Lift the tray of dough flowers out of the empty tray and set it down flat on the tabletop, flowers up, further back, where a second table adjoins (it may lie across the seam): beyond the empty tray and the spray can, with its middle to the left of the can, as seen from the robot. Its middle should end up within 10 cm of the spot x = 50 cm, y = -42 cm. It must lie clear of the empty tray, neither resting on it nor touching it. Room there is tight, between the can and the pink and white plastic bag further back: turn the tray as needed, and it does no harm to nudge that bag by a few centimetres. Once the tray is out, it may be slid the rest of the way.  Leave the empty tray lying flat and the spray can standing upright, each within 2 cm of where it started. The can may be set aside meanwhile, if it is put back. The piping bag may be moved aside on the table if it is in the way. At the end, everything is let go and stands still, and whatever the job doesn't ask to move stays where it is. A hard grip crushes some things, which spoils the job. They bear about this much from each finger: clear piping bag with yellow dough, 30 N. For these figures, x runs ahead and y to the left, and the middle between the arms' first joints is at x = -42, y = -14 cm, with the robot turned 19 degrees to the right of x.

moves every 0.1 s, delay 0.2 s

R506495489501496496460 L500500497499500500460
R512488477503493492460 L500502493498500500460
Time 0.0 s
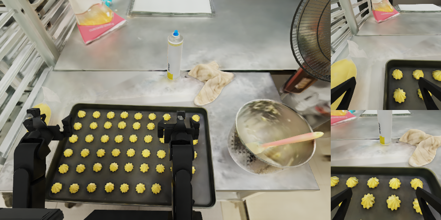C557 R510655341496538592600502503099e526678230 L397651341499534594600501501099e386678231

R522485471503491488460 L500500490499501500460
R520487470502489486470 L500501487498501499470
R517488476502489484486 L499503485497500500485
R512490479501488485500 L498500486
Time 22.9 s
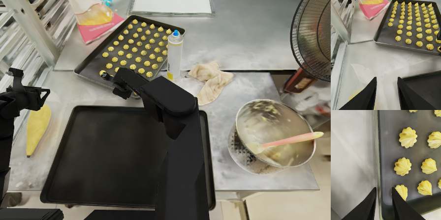C557 R454673386491593535542472586024e508599318 L385636360516552584598501481032e354656259

R497510493
R498509494
R498506496
R498502498
R498500499
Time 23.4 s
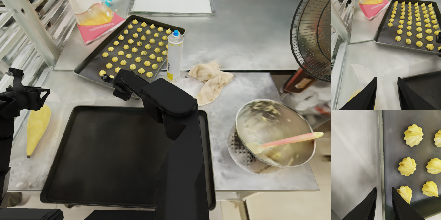C557 R453675385491594533542473587024e508600318 L385636360516552584598501481032e354656259

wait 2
R501491497
R501482493
R501465491
R505452492
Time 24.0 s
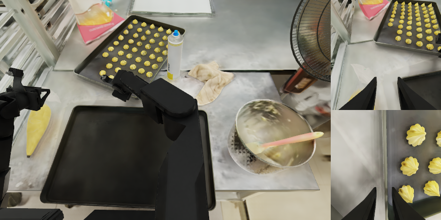C557 R451674382492594533541473587024e510599318 L385636360516552584598501481032e354656259

R505438499503499502500
R502434501503499502500
R502458502
R503480504e508495499
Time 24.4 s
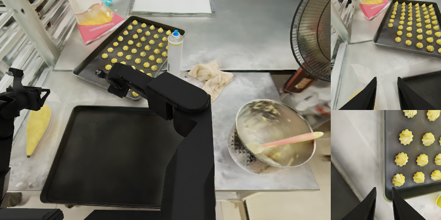C557 R452657378491595531541475588024e516593318 L385636360516552584598501481032e354656259

R506494503e506502499
R505498501
R507503500
R507502500
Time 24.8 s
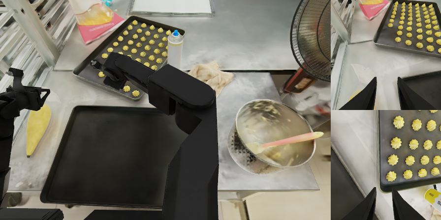C557 R451650380490594534540473587024e518589318 L385636360516552584598501481032e354656259

R506501501
R502501500
hold
hold
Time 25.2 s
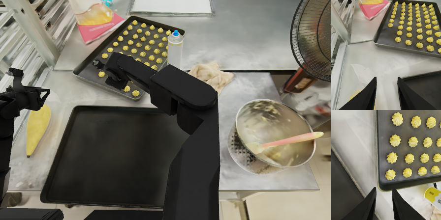C557 R453651380490594534541473587024e519590317 L385636360516552584598501481032e354656259

hold
hold
hold
hold
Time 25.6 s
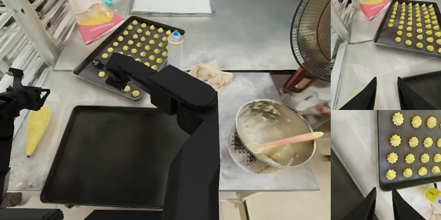C557 R453651380490594534541473587024e519590317 L385636360516552584598501481032e354656259

hold
hold
hold
hold
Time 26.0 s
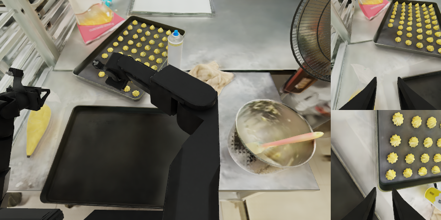C557 R453651380490594534541473587024e519590317 L385636360516552584598501481032e354656259

hold
hold
hold
hold
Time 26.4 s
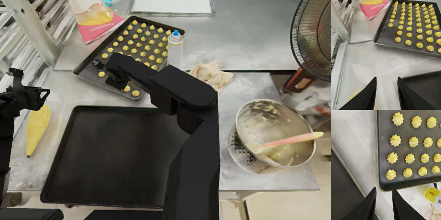C557 R453651380490594534541473587024e519590317 L385636360516552584598501481032e354656259

done
